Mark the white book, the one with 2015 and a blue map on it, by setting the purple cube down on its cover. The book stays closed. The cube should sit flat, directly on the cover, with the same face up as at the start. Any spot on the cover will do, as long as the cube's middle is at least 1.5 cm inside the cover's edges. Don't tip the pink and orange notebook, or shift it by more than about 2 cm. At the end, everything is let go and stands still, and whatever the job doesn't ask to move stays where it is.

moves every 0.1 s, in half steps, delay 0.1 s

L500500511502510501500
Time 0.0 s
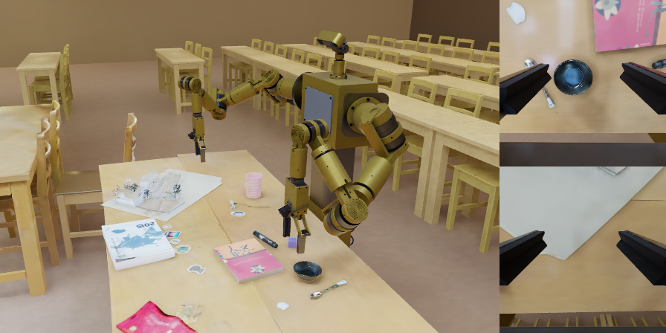C521 R439700795502600503466498594091e460647838 L535698578498600502465497594092e574652550

L501498522506520500500
L501498532510532502494e514478480
L502498541512542502494e517474476
L505500538514550503493
L502502546517558506500
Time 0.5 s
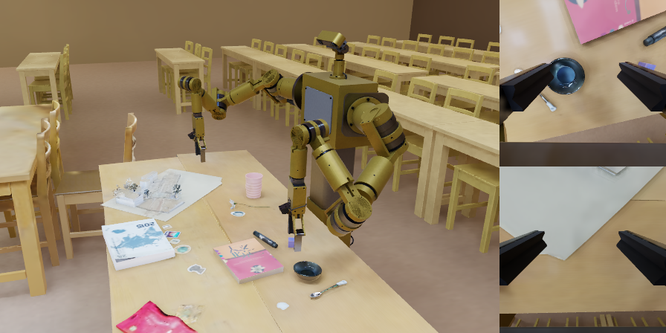C521 R439700795502600503466498594091e460647838 L537699587500599512501488599085e576650548

L504504548518560509500
L504504548520560509500e515506495
L504506546519558511494e518508496
L504506540519556513494
L503508544520556516493
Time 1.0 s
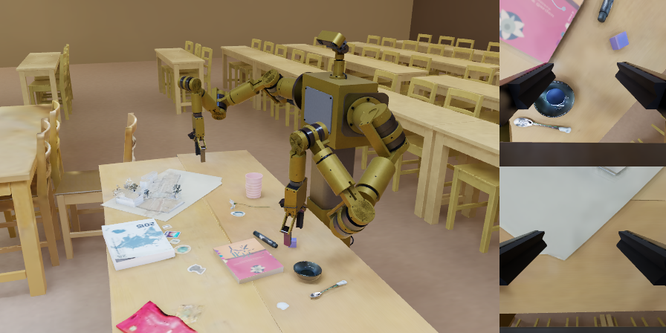C521 R439700795502600503466498594091e460647838 L538700599502596529558475577078e579654549

L503510544519556518500
L504510546520556520495
L504512546522554521500
L506514547521552523495
L505516549521552525500
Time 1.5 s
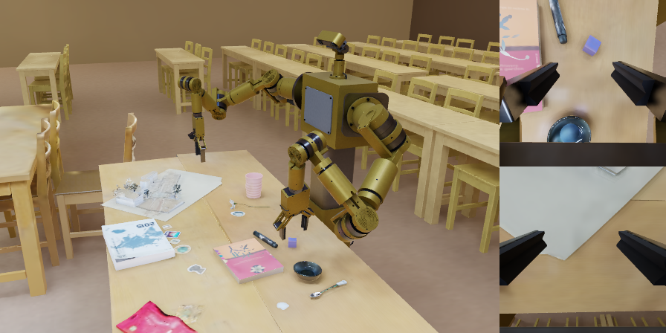C521 R439700795502600503466498594091e460647838 L539703612504589545594481529072e583661552

L504518546519546524500
L503518544518540521500
L504516536513530516495
L503516531510520512495
L502514522505510508494
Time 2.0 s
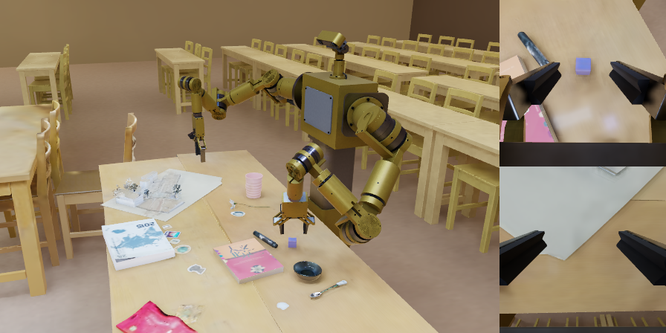C521 R439700795502600503466498594091e460647838 L540707621506583555600497494067e586667556

L503512516
L499506508
hold
hold
hold
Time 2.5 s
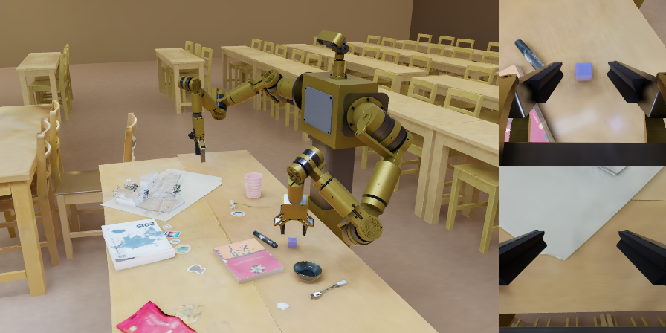C521 R439700795502600503466498594091e460647838 L540709624505582557600500491063e588670558

L498510506
L498522512
L500534511501498498500
L500540506
L503534503500498500493
L503526503500498500493
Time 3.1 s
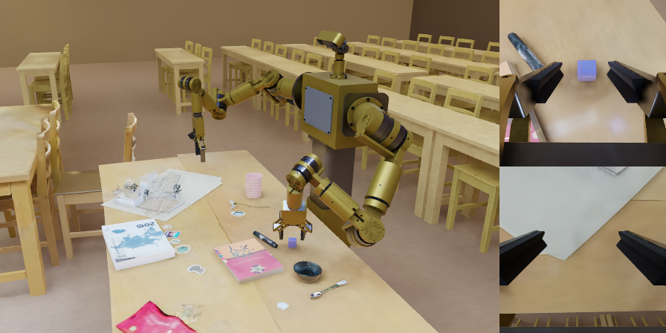C521 R439700795502600503466498594091e460647838 L539717626504582557600500494061e591672559

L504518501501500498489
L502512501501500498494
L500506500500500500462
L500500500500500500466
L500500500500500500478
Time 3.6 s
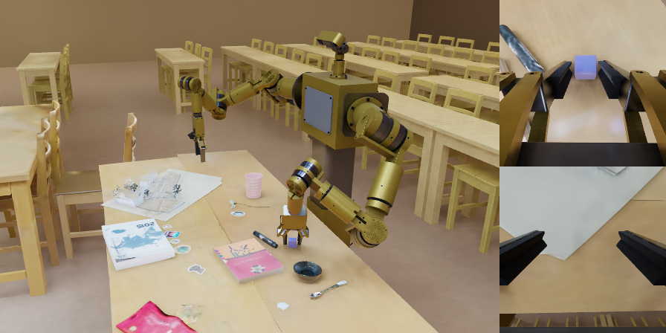C521 R439700795502600503466498594091e460647838 L540719626504582557600499494028e592673560

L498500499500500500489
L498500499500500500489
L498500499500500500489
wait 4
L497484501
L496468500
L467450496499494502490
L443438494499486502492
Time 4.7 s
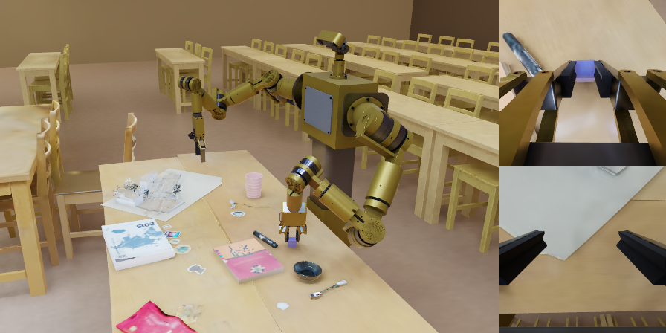C521 R439700795502600503466498594091e460647838 L537714627504582558600499495018e588671560

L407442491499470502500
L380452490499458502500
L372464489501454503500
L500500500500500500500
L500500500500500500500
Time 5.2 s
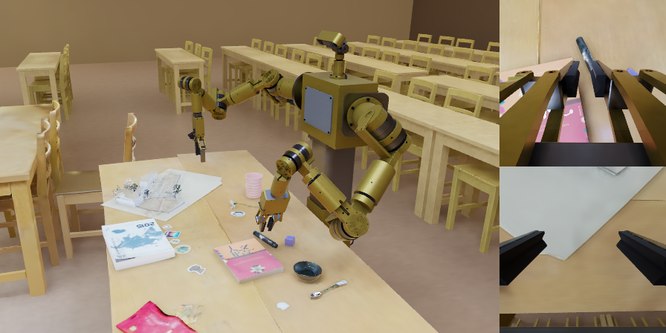C521 R439700795502600503466498594091e460647838 L516704625489582556598499521016e578667560

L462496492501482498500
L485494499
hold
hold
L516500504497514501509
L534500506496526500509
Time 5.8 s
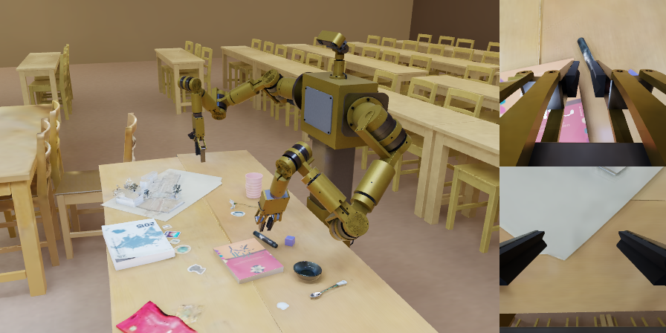C521 R439700795502600503466498594091e460647838 L516704624489583555598499521019e577666560

L544500508497538501516
L552504509497550501511
L552508509498552499516
L550510510501552498511
L545512510503544499516
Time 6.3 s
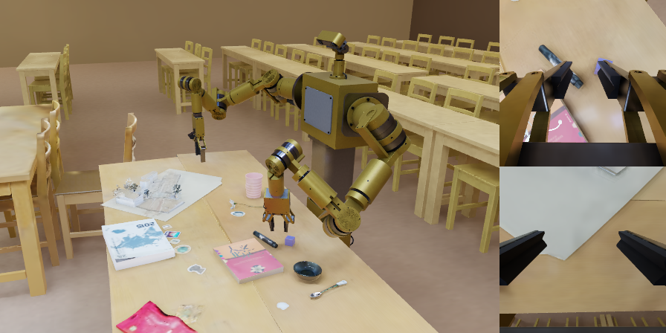C521 R439700795502600503466498594091e460647838 L530706626514583553597499475042e572664562

L541514511504536500511
L530514507503522499516
L519514505503510499511
L509508503502504501506
L504502501
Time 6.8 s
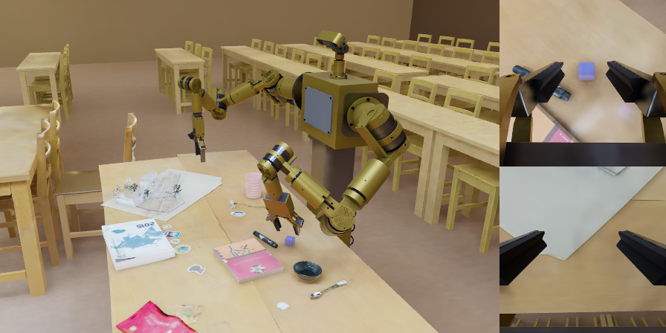C521 R439700795502600503466498594091e460647838 L537709627524582552590500457061e569664564

hold
hold
hold
L502518505
L505536510
L505540508501500498495
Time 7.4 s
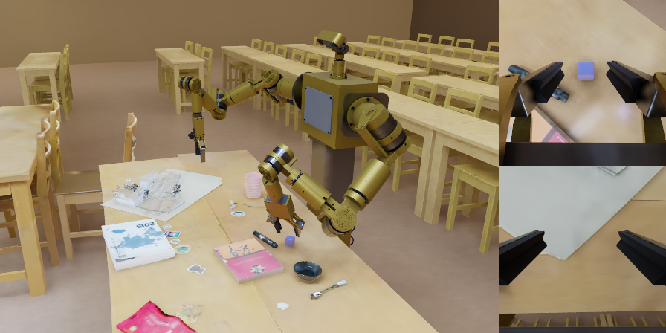C521 R439700795502600503466498594091e460647838 L537713628524582552591500458061e571666564

L503540503499500497495
L504528501498500499490
L504516501500500500493
L502508501500500500462
L502502501500500500466
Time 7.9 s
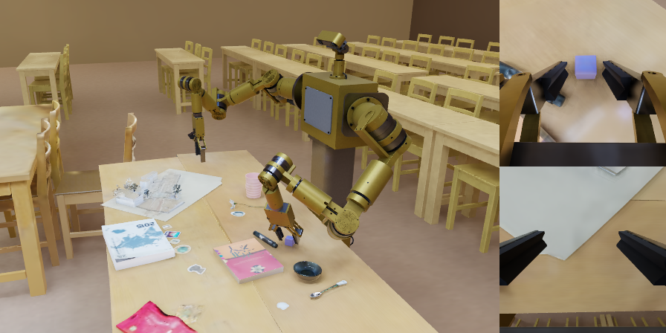C521 R439700795502600503466498594091e460647838 L538719629524582551591500457038e573668566

L500500500500500500479
L500500500501500498488
L500500500500500500488
L500500500500500500488
hold
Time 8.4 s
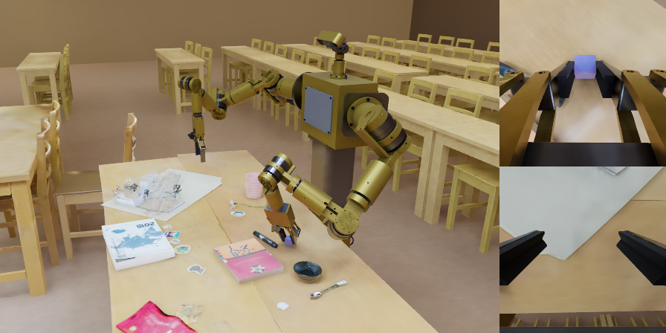C521 R439700795502600503466498594091e460647838 L538719629524582551590500457028e572668566

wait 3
L498484499
L498470499
L484446498499494502490
L471426498499486502490
L434420493501470503490
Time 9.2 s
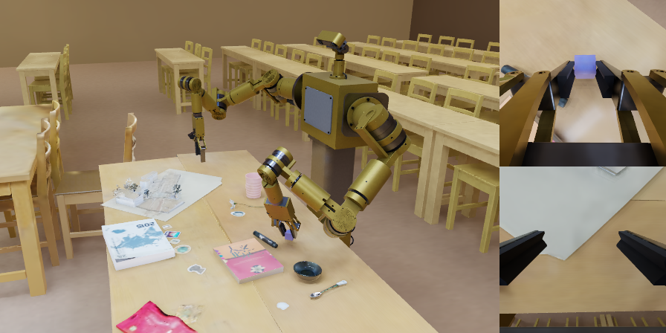C521 R439700795502600503466498594091e460647838 L537711630524582552592498460028e570666565

L406422489501456503490
L392440488501448503490
L381458486499444502490
L382472484499440502490
L380480485501438503490
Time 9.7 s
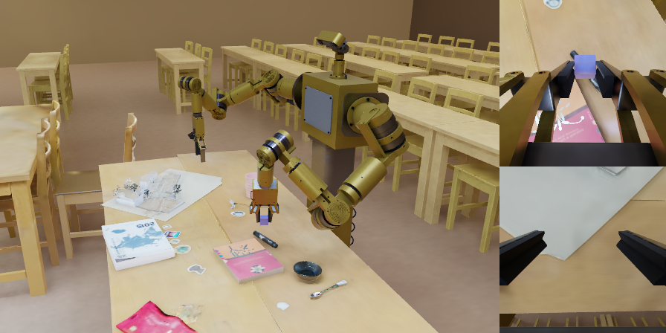C521 R439700795502600503466498594091e460647838 L510696627497582556600499507028e564659563

L381488486500438500490
L383494487500438500490
L385498489499438502490
L385500489499438502490
L384502491500440500490
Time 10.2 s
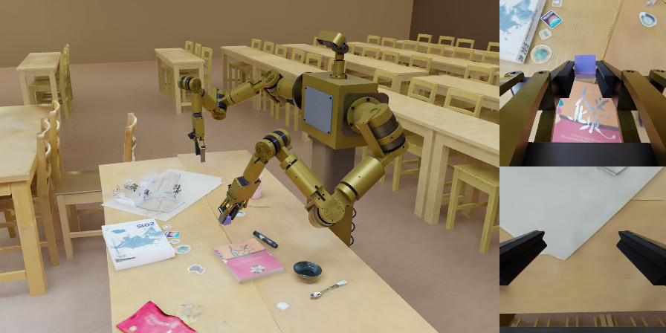C521 R439700795502600503466498594091e460647838 L473694620460582540571500570028e559659569

L383506493500440500490
L382508495499442502490
L382510495500444500490
L384514498500448500490
L384516498499452502490
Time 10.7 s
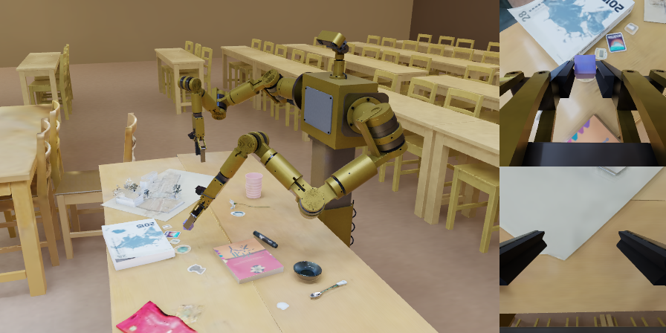C521 R439700795502600503466498594091e460647838 L440697616444582512521500598028e547655585

L396524498500466500490
L408528500498476499490
L429534497498488499490
L446540501
L469538497
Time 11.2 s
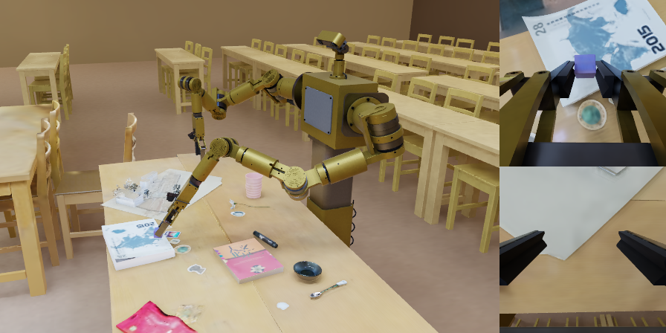C521 R439700795502600503466498594091e460647838 L419705615443582501501500600028e537647600

L485534499
L493526502
L498520499
L500512500
L502508501
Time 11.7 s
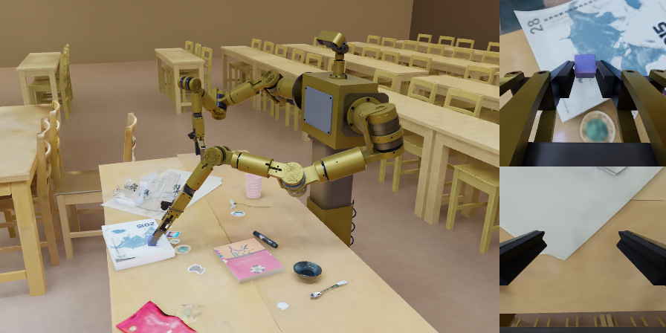C521 R439700795502600503466498594091e460647838 L415711614443582500501500600028e536645603

hold
hold
hold
hold
L500500500500500500521
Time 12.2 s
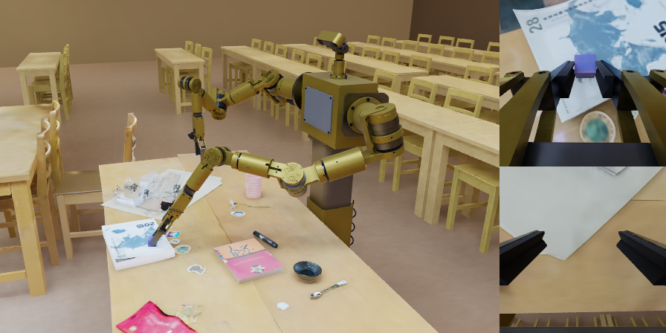C521 R439700795502600503466498594091e460647838 L415712614443582500501500600028e536645603

L500500500500500500521
L500500500500500500516
hold
hold
hold
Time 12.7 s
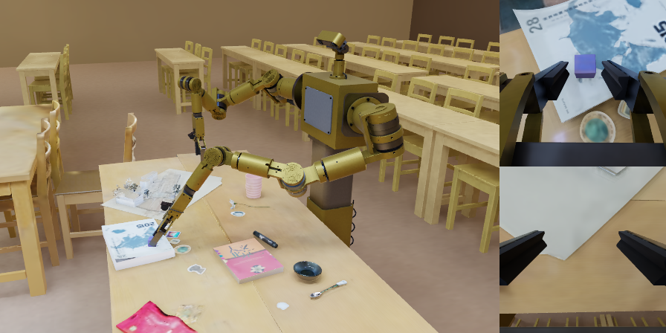C521 R439700795502600503466498594091e460647838 L415712614443582500501500600047e536645603

hold
L504486500500500500515
L511474500500500500515
L519454501502500501517
L526438499502500501510
L527430497500500500506
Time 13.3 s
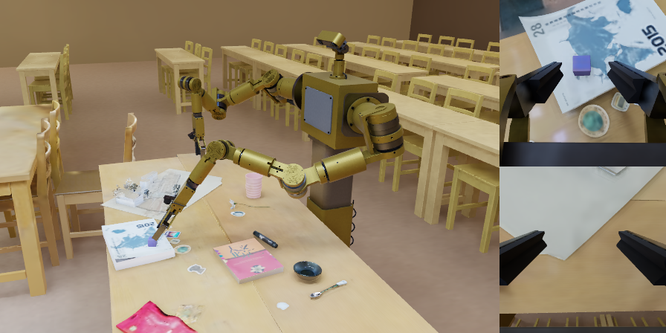C521 R439700795502600503466498594091e460647838 L418705616443582501502500600066e536645601

L527430497
L518442498
L511460498
L504480500
L500494500
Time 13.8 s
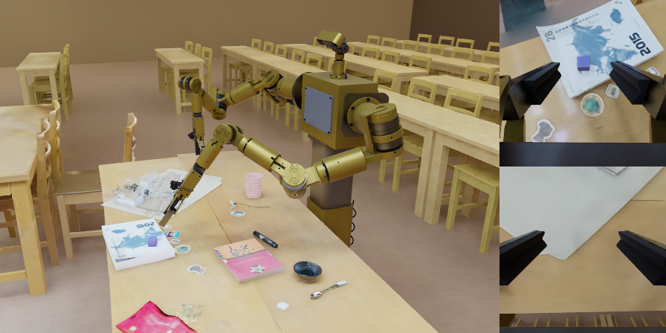C521 R439700795502600503466498594091e460647838 L424692615444583500502501600069e536643596

hold
hold
hold
hold
hold
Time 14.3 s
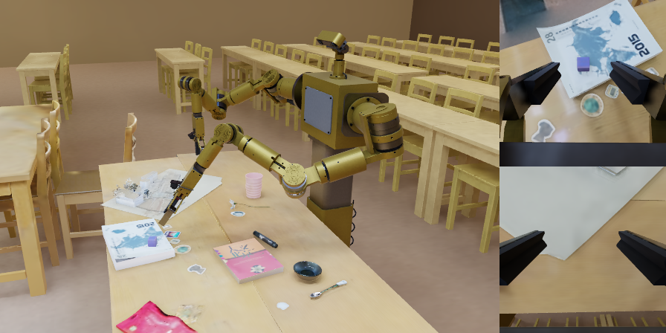C521 R439700795502600503466498594091e460647838 L424692615443582501502501600069e536643596

hold
hold
hold
hold
hold
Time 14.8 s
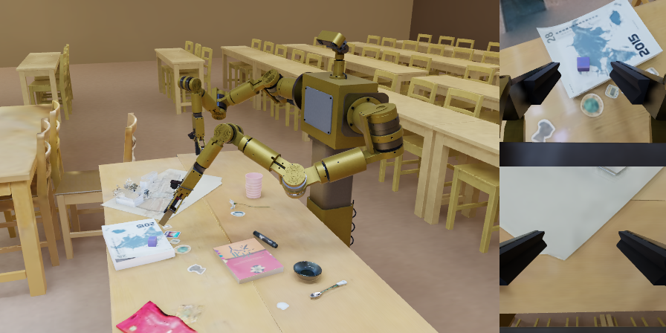C521 R439700795502600503466498594091e460647838 L424692615443582500502501600069e536643596

hold
hold
hold
hold
hold
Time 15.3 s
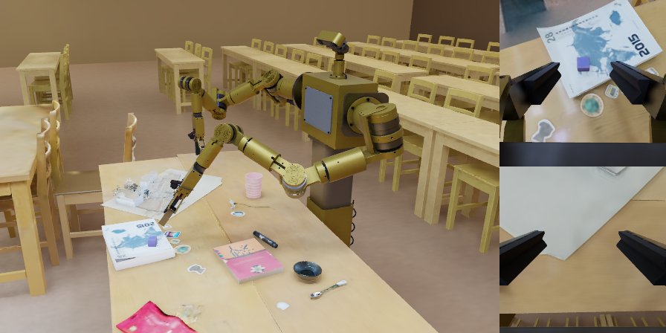C521 R439700795502600503466498594091e460647838 L424692615443582501502501600069e536643596

done
